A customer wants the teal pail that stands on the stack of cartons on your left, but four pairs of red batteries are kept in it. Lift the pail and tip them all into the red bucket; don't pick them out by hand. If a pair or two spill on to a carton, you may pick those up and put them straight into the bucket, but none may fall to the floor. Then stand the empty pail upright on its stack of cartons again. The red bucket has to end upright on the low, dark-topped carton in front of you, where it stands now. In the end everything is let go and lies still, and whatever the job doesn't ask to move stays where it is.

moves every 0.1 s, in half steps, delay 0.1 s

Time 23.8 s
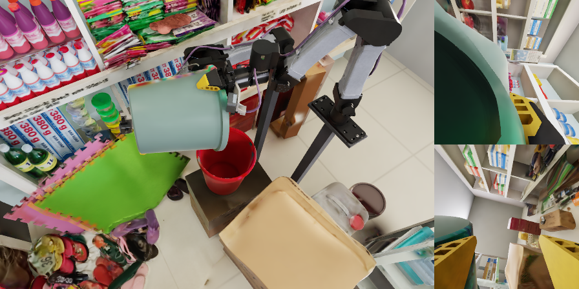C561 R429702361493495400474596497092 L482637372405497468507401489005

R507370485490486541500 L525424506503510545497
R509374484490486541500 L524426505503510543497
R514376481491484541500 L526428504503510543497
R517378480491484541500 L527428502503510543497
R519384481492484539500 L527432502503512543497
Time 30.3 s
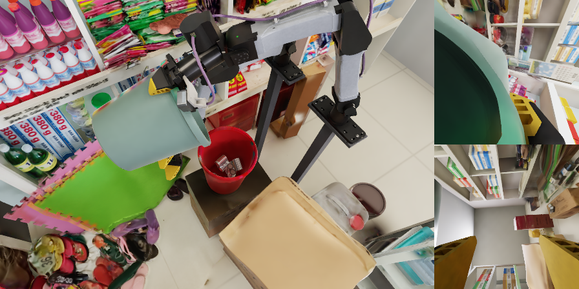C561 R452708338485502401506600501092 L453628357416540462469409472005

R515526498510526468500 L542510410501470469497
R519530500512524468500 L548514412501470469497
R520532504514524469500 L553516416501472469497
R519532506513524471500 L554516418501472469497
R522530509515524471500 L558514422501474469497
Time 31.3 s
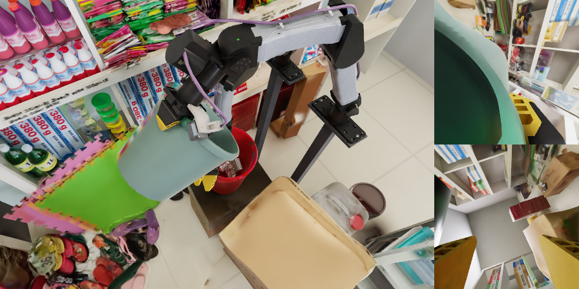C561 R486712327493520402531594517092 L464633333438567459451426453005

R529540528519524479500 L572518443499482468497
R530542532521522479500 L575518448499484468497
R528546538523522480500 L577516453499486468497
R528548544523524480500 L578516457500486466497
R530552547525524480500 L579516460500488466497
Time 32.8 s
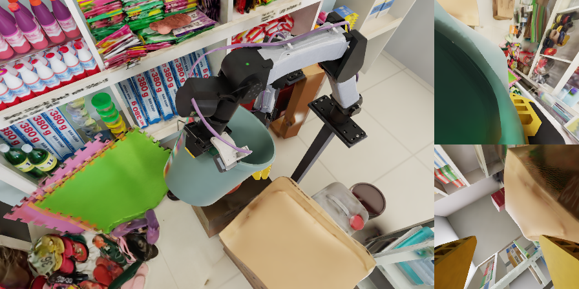C561 R535713337506539408540583538092 L482646324461589476438455436005

R492574579534528492500 L589514483493504460497
R481570574533530494500 L588516487493504460497
R474568571531530493500 L585514489495504463497
R479568575533528494500 L585512489495506463497
R478570573533528494500 L586514487495506463497
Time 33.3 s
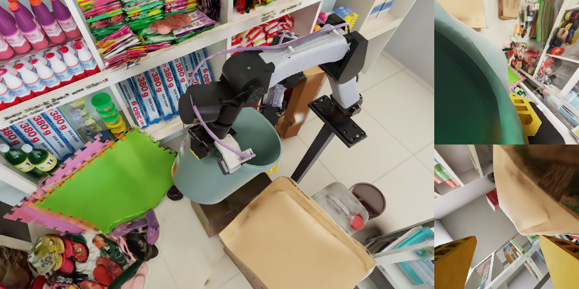C561 R545714344507545411540581543092 L485648324464591481434461436005

R472570569531528495500 L588514487493504462497
R467568565531528495500 L586514487493504462497
R465568565531528495500 L587516489493504462497
R465570565531528495500 L587516489495504463497
R468568563531528495500 L589518490495504461497
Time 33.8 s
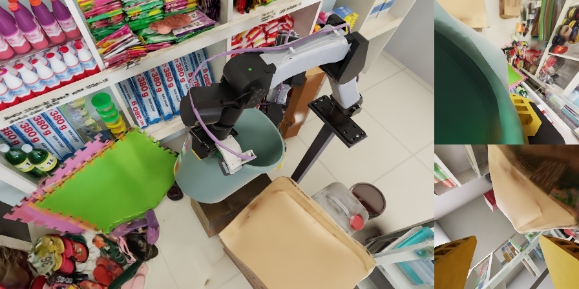C561 R548714347507546412541580545092 L485648324464592483432462437005

R466568563531526495500 L589520490495502461497
R461568559531528495500 L589518490495502461497
R456568555530528497500 L587518489493502462497
R454568553530528497500 L585516489493502462497
R454568555530526497500 L585516489493502462497
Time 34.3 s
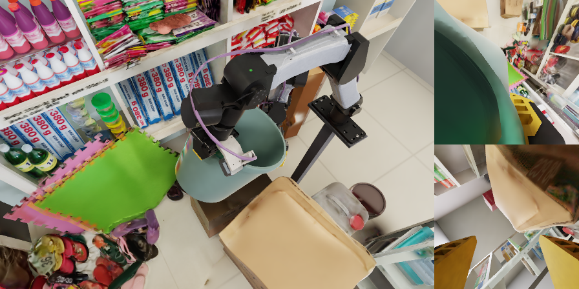C561 R550714348507547412541579545092 L486648325465592484432463437005

R454568555530526497500 L585516489493502462497
R454570555530526497500 L581516489492502464497
R459566550528524496500 L573514495494500467497
R467562544526518496500 L563510501494500471497
R484558539524512497500 L551502503496498478497
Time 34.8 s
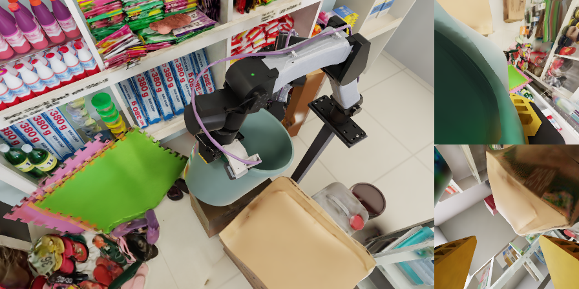C561 R545716350499550414545577545092 L492651323473595483427468439005

R496548532520506496500 L541498504497498482497
R502532520513502498500 L530494505499498489497
R503514509 L522490505498498493497
R504502501 L513488504
L508488502
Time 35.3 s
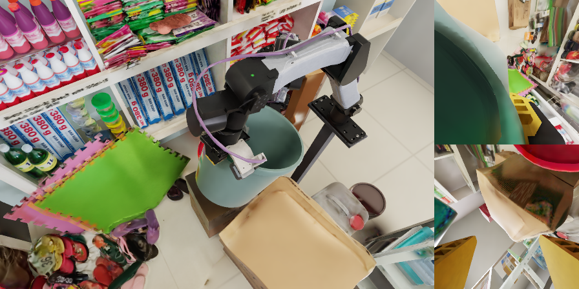C561 R544722355497558419548572550092 L495652323479596482425473439005

L503490503
L501496503
hold
hold
hold
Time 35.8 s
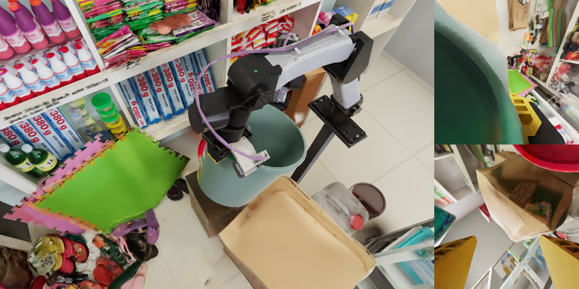C561 R544722355497558419548572550092 L497650323480596482426473439005

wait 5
R487490496496502499500 L512500481499504502497
R472482496496506501500 L529500461499510502497
R458472493494510500500 L545502443499520502497
R449462490493512502500 L554502427499528504497
R454456486491510501500 L542500433498530506497
R451444481489512503500 L537504442498540508497
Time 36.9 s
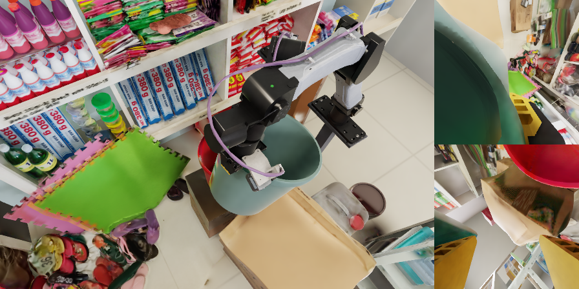C561 R538722356492558419551572547093 L506652315482597483422476442005

R445440483488512505500 L532510449498548508497
R450446487491512503500 L524512463501546509497
R440442490489514503500 L529516461500552508497
R435438494489516503500 L536520457500556508497
R425434500488518505500 L543528457499562510497
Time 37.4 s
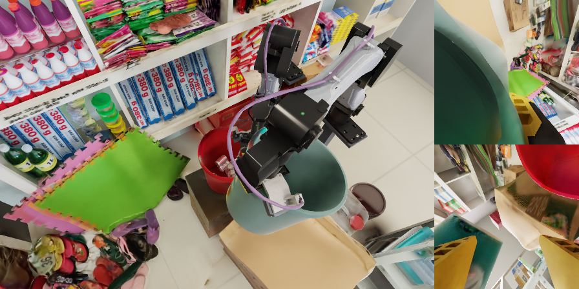C561 R526714355482555418554575538093 L518656304479597489411476462005

R422428501488518505500 L547532458497564510497
R424428504488518505500 L546538466497566510497
R426430509490518505500 L544540472495568509497
R428432516490518505500 L539548481496568511497
R430434518490518505500 L536556484496568513497
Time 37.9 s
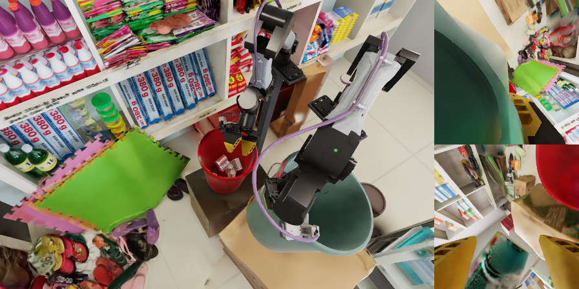C561 R510704358468550419557578525093 L532664297477597497403476492005

R453448511492512504500 L518542491496552513497
R475462501495506503500 L512548495496548511497
R493474496 L507560498496546511497
R498476493 L503558499496540511497
R497472491494498505500 L494556500498530508497
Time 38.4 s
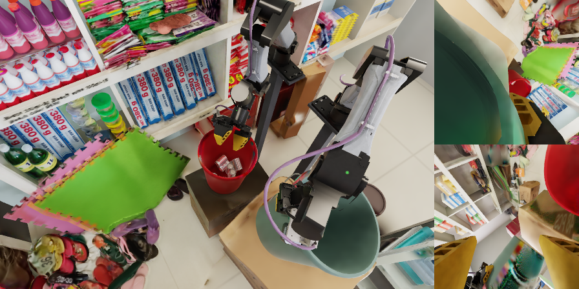C561 R505701361463549421558578522093 L538674298475597504405475519005

R497472491492498504500 L481552500495524503497
R497474491492498504500 L467550505494518498497
R498482493 L458552506494514494497
R499490496 L439560515490510484497
R501494498 L429572520489506476497
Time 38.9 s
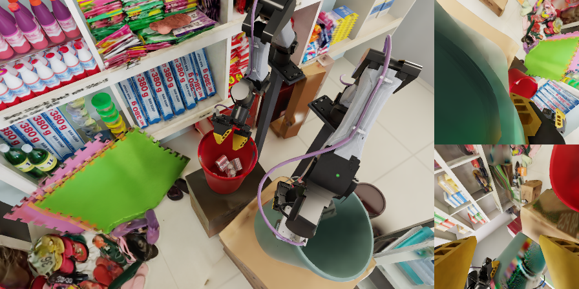C561 R504698360463547420557580520093 L535678301477597502407478529005

L446574513493500477497
R501496498 L453582509494496473497
R501496496 L462576501492492472497
R499496497 L468570490487490469497
R499496497 L477552480487492475497
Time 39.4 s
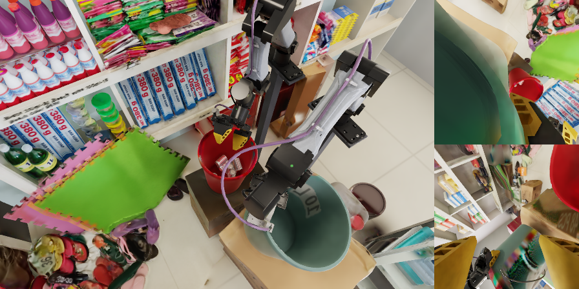C561 R504698360463547420557580520093 L524688307490600500406491533005

R499496497 L479544481488494479497
R499496496 L483544482487494481497
R499496497 L488548484488494477497
R499496497 L491552487490496478497
R499496497 L493550489492496479497
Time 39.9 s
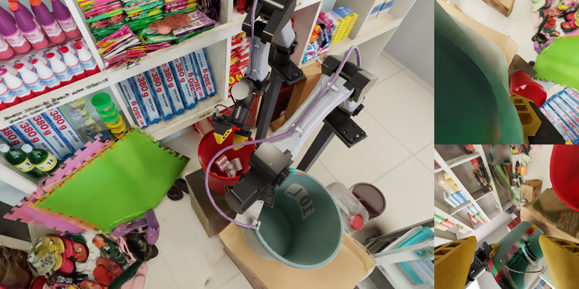C561 R504698360463547420557580520093 L519690307494600495405497532005

R499496497 L497546489492496479497
L498544487492496479497
L499546489492498479497
L505544491493498477497
L509542492494498479497
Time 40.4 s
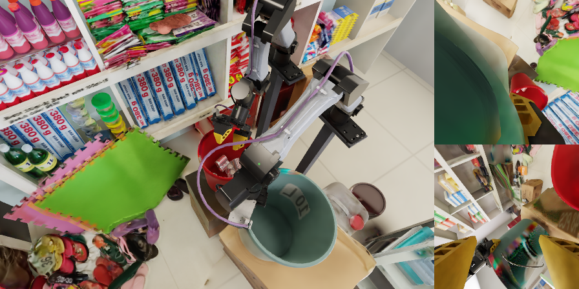C561 R504698360463546419557580520093 L515693308498600492405501532005

L513538491496498480497
L516536490497498482497
L516536488497498482497
L516536490497500482497
L518534491497500482497
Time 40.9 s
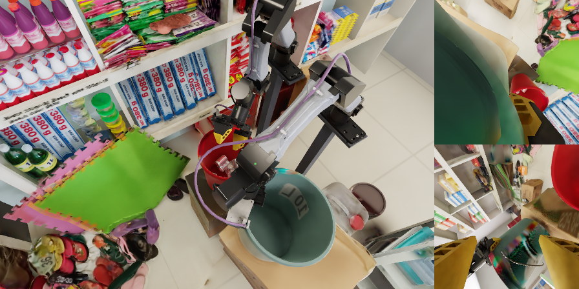C561 R504698360463546419557580520093 L515694307500600491405503530005

L518530495498500485497
L520524498500500487497
L516516501502500492497
L515512500502500494497
L512510502
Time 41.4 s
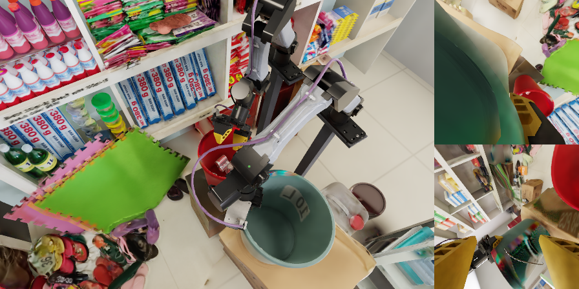C561 R504698360463546419557580520093 L515697307504599489405508531005

L512510502
L512508502
L512508502
L512508502
L512508502
L510508503
L510508503
L510508503
L510508503
L510508503
L510508503
L507508504
L507506504
L508506502
L506506502
L506506502
L508506502
L506506502
L508506502
L506506502
L508506502
L506506502
L508506502503500497540
L506506502503500497540
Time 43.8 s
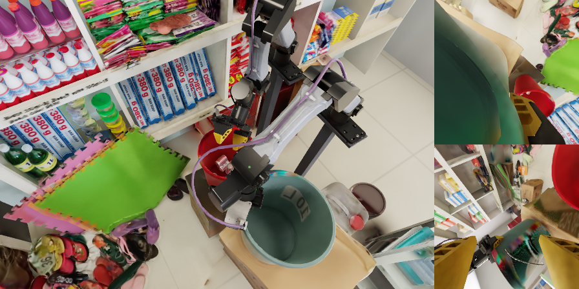C561 R504698360463546419557580519093 L516697306506599487406510533018

L502506507504498499540
L495506515509494505523
L490508518510494507515
L490508518512494508500
L490508518512494508500
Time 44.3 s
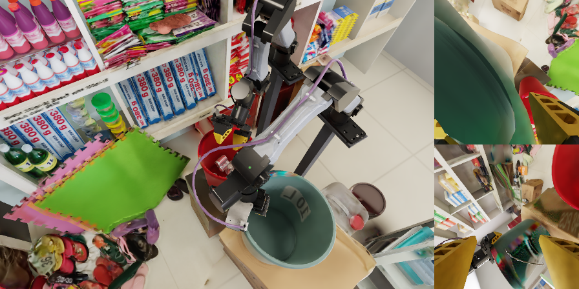C561 R504698360463546419557580519093 L518697305509598484407514534065

L490506518510494507500
L491506516510494507500
L493506515509496505500
L495506515509496505500
L495492517510498503500
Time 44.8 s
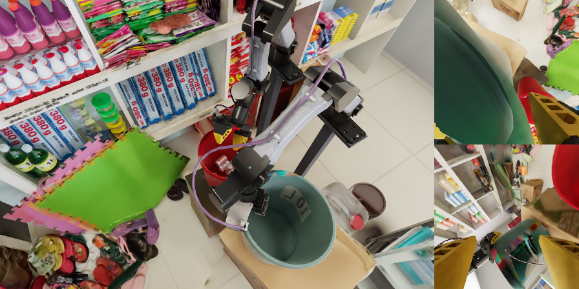C561 R504698360463546419557580519093 L517697305508599485406512532065

L495476517510498503500
L494442521510498503500
L492408525508498502500
L491374529505500504500
L485346529500502508500
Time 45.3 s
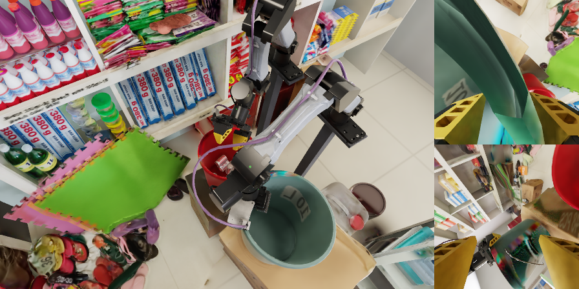C561 R504698360463546419557580519093 L519694308512599491406514530065

L470362516493504515500
L472350523489506522500
L481346536489508524500
L477368533487508523500
L470396522487508523500
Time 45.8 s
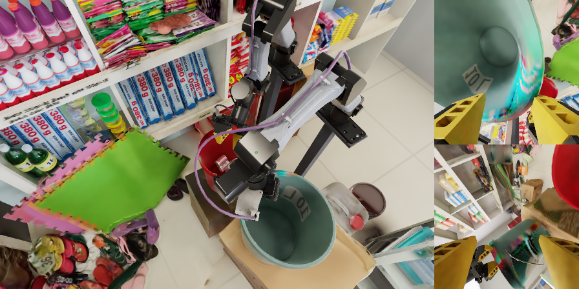C561 R504698360463546419557580519093 L524677312515599495405516528065

L468428515490510520500
L465448512490510518500
L462450509490510520500
L460450508490510520500
L461450505490510520500
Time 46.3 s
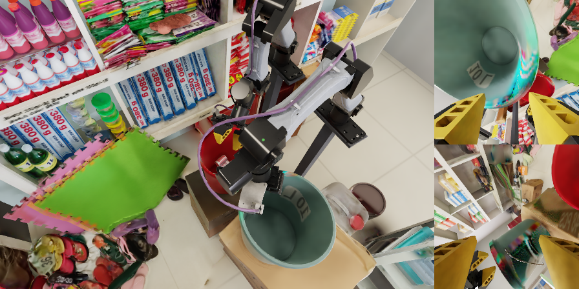C561 R504698360463546419557580519093 L524673314515599494405516528065

L466456500490508518500
L475470492491504514500
L483486488493504508500
L485496487496502507500
L486498490496502505500
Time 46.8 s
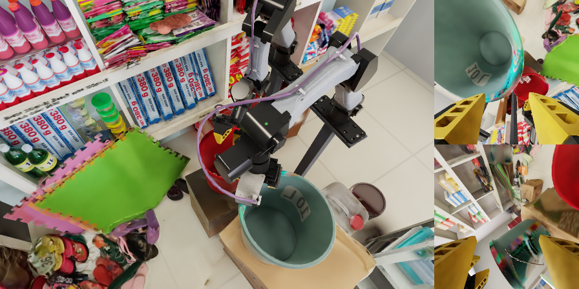C561 R504698360463546419557580519093 L521668315509599491405511530065

L490498493
L495500494
L499504497
L502504501
L502506501
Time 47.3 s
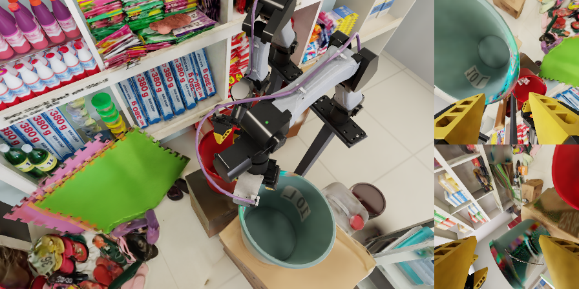C561 R504698360463546419557580519093 L520667314506599489405509531065

L502504501
L502504501
L502504501
L502504501
L502504501
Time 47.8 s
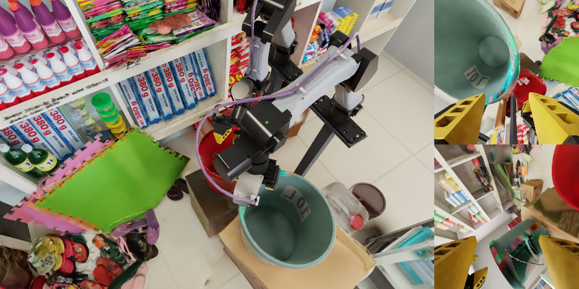C561 R504698360463546419557580519093 L520667314506599489405509531065

L502504501
L502504501
L502504501
L502504501
L502504501
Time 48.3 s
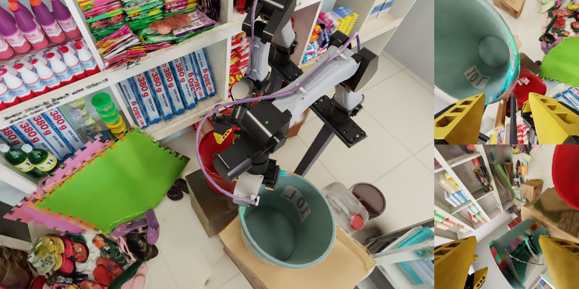C561 R504698360463546419557580519093 L520667314506599489405509531065

L502504501
L502504501
L502504501
L502504501
L501504503
L501504503
L501504503
done
